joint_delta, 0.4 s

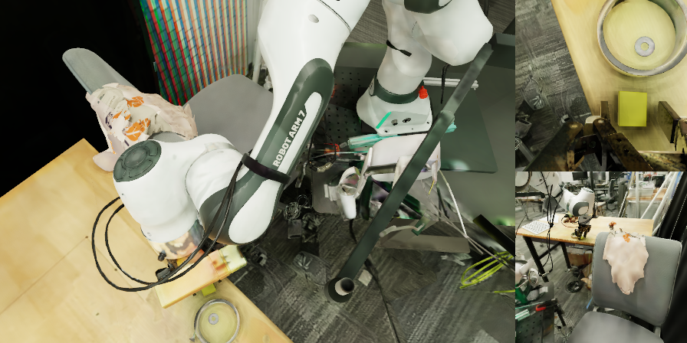R joints 37 35 12 -94 18 132 91, 441 556 -6, -18 29 -94, 85 53 0, 50. Camera 336 652 686, 2 -46 -89, -100 -7 1

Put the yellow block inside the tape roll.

R500500499500500500500460
